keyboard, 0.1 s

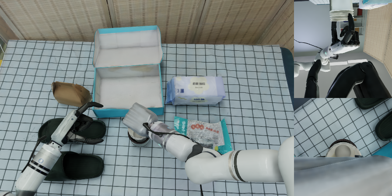R -35 722 185, -13 97 -20, -82 1 57, 63, tips -23 84 128, -37 135 142, -31 78 85, -43 79 67, -60 77 59. L -151 636 178, 100 -5 6, -6 -5 100, 96, tips 15 72 140, 25 154 146, 30 81 88, 41 81 70, 55 84 57. Camera 870, -1 92 38, 100 1 0

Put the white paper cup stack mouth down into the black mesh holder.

R> d1 r11 s2 k1 x4
